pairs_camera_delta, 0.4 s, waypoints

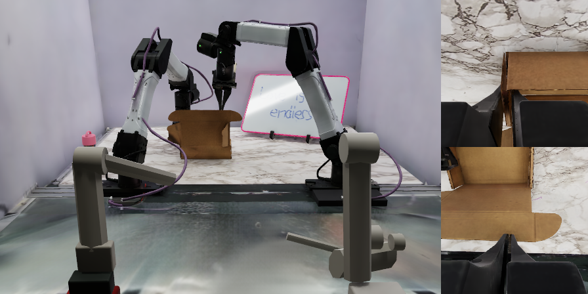R 5 -143 1357, -7 78 63, 100 10 -2, 0. L -139 -7 1492, 0 95 32, 100 1 -2, 7. Camera 461, 0 -96 -29

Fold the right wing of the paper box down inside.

R: position x=-23 y=+9 z=+4 rotation rx=+19.8 ry=+3.5 rz=-1.4 | L: position x=+0 y=+2 z=+0 rotation rx=+0.1 ry=+0.0 rz=+0.1 grip=-7
